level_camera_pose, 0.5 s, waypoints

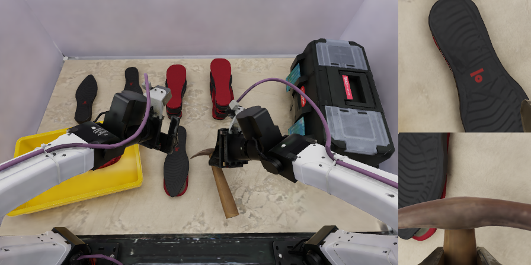R 47 593 240, -57 74 36, 82 51 27, 23. L -109 576 312, 38 71 60, 90 -11 -43, 90. Camera 694, 0 87 49, 100 0 0
R512648310443574536582551527023 L473644328538571560590489457090

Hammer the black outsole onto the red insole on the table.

R528657310480586547597509525000 L481651339502580560600498499090
